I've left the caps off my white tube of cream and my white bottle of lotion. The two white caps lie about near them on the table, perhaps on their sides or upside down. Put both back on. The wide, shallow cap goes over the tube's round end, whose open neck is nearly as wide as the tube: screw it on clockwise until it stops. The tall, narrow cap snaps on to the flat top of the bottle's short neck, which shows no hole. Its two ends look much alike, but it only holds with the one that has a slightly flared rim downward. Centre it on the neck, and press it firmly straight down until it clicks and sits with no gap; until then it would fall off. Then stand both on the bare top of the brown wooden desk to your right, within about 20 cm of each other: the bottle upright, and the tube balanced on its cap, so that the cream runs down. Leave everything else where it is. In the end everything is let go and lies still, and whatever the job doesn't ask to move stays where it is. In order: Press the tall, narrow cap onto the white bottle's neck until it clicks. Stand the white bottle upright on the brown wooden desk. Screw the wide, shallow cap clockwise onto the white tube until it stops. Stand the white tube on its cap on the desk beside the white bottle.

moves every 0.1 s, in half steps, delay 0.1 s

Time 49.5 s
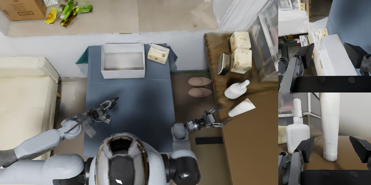C569 R626768317592474529529498404074e556769207 L466766335569538562468592478064e344704243

hold
hold
hold
hold
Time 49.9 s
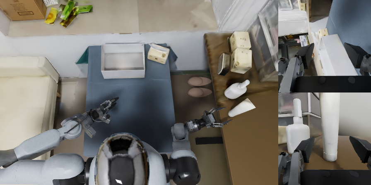C569 R626768317592474529529498404074e556769207 L466766335569538562468592478064e344704243

hold
hold
hold
hold
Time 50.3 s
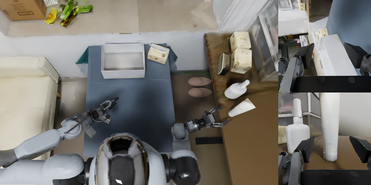C569 R626768317592474529529498404074e556769207 L466766335569538562468592478064e344704243

done
